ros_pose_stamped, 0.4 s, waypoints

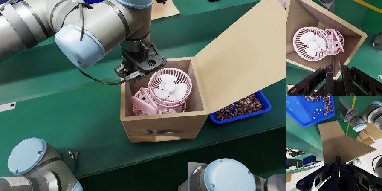R 410 -433 457, -36 76 -54, -92 -21 33, 1. L 272 -16 292, 10 8 -99, -62 78 1, 22. Camera -80 -115 761, 51 12 -85, 13 -99 -7
right_pose: {position: {x: 0.4097, y: -0.4334, z: 0.4575}, orientation: {x: -0.633, y: 0.606, z: 0.451, w: 0.170}}
right_gripper: {position: 0.0013}
left_pose: {position: {x: 0.2722, y: -0.0161, z: 0.2923}, orientation: {x: -0.327, y: 0.943, z: 0.024, w: 0.060}}
left_gripper: {position: 0.0220}

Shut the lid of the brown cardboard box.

right_pose: {position: {x: 0.3931, y: -0.3966, z: 0.4072}, orientation: {x: -0.640, y: 0.597, z: 0.452, w: 0.175}}
right_gripper: {position: 0.0004}
left_pose: {position: {x: 0.2465, y: 0.0719, z: 0.3591}, orientation: {x: -0.326, y: 0.945, z: 0.005, w: 0.015}}
left_gripper: {position: 0.0792}
